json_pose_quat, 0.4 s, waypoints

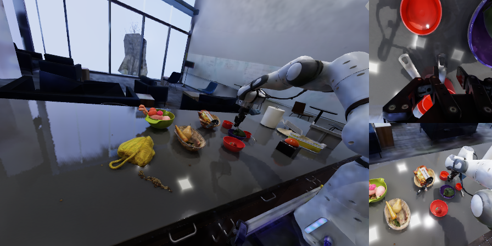R 682 -314 63, 4 3 -100, -27 96 2, 33. Camera -10 592 425, 79 -47 -40, -41 -88 22
{"arm": {"position": [0.682, -0.314, 0.063], "rotation": [0.024, -0.134, 0.991, 0.014], "gripper": 0.033}}

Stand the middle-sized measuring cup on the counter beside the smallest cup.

{"arm": {"position": [0.693, -0.319, 0.051], "rotation": [0.033, -0.124, 0.992, 0.003]}}
